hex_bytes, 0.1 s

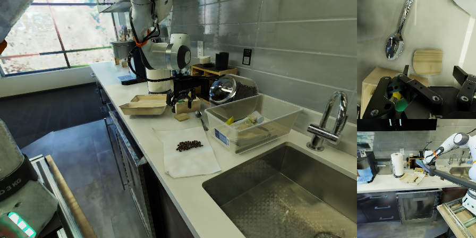R -3 376 814, -3 100 2, -87 -1 -50, 89. Camera 418, -2 46 89, 100 5 0

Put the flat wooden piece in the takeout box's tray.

802809834800800800000
